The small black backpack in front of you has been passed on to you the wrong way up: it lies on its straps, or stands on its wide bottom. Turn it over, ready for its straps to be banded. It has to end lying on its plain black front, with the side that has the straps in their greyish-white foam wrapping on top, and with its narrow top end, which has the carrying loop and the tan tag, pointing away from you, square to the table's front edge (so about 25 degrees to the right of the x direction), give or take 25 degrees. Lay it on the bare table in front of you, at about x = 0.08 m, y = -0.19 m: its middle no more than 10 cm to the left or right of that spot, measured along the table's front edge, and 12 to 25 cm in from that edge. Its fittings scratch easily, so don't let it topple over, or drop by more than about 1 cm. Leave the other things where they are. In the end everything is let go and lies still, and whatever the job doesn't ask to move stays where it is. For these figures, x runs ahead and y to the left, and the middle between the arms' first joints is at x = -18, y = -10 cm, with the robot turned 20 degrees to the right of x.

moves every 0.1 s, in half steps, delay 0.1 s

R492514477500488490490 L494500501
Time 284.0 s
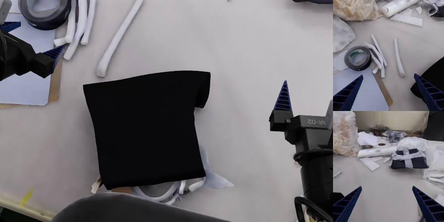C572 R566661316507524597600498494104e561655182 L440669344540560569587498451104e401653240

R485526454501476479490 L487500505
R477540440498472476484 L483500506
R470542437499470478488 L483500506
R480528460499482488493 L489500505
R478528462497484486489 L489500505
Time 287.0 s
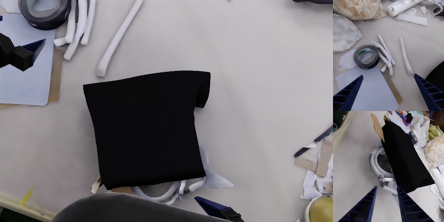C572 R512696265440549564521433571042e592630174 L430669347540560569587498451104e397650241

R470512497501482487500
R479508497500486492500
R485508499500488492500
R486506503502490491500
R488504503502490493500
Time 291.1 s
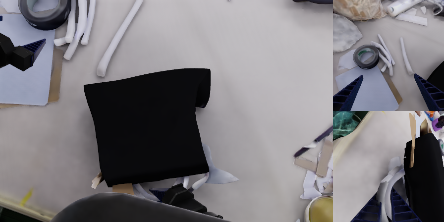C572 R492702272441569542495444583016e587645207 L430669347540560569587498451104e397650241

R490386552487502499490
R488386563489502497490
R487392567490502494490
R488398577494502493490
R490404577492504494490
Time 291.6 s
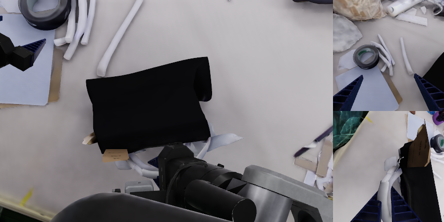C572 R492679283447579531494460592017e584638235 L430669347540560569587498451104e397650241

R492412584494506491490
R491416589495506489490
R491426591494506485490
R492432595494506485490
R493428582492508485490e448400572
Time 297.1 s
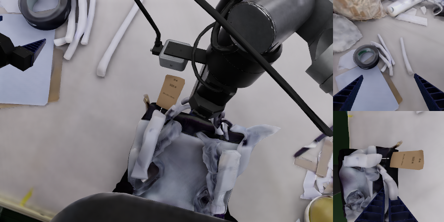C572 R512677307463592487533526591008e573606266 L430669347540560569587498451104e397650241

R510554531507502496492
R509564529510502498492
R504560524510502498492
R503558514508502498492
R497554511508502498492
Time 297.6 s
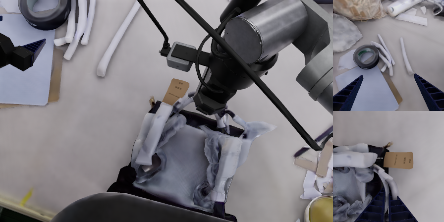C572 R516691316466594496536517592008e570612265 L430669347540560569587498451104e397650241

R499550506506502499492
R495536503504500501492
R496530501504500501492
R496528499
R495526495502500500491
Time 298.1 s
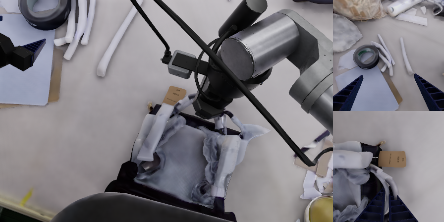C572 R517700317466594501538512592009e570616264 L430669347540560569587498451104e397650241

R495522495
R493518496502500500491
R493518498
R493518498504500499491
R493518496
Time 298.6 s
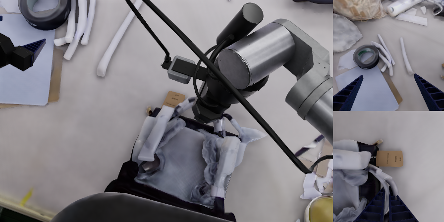C572 R517704317467594503539510592010e570618263 L430669347540560569587498451104e397650241

R495510495502498500520
R497504497500498500520
R495502497500500502516
R496500499
R496500501
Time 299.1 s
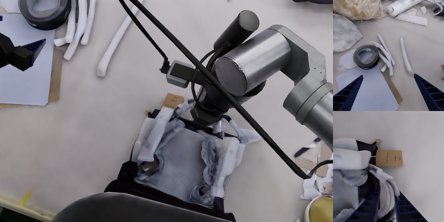C572 R516706317468595504538509592029e570619263 L430669347540560569587498451104e397650241

R496500501
R496498501
R496498499
hold
hold
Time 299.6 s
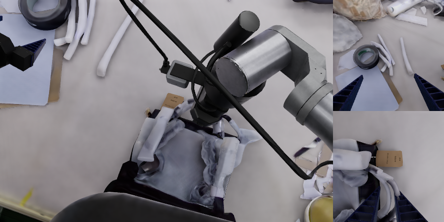C572 R516706317467594504538509592029e571618262 L430669347540560569587498451104e397650241

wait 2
R512468499
R524438496
R536418495
R538416487
R550418476
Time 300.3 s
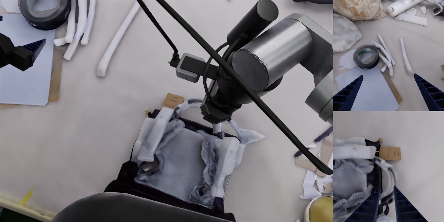C572 R523692314467594504539510592029e579612259 L430669347540560569587498451104e397650241

R554420470
R563422462
R566422457e560468452
R541454474e534486469
R510488491
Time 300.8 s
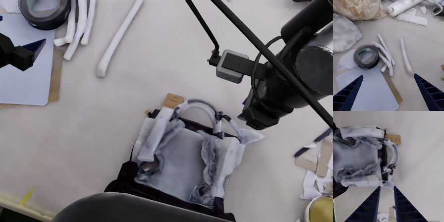C572 R536675307467594505539509592029e592603252 L430669347540560569587498451104e397650241

R497502497
hold
hold
hold
hold
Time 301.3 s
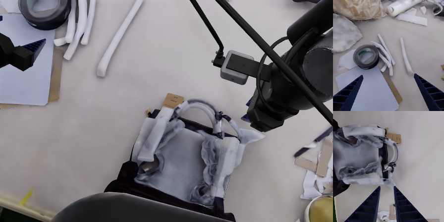C572 R537674306467594505539509592029e593603251 L430669347540560569587498451104e397650241

hold
hold
hold
hold
hold
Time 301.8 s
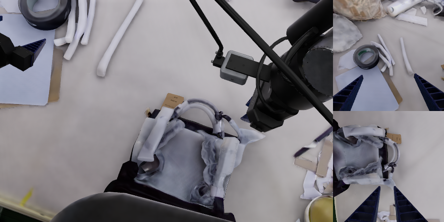C572 R537674306467594505538509592029e593603251 L430669347540560569587498451104e397650241

hold
hold
hold
hold
hold
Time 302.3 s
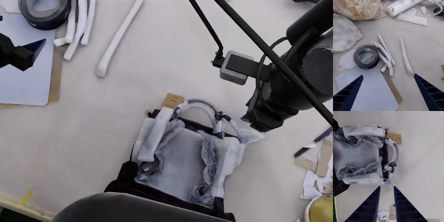C572 R536674306467594505538509592029e593603251 L430669347540560569587498451104e397650241

done
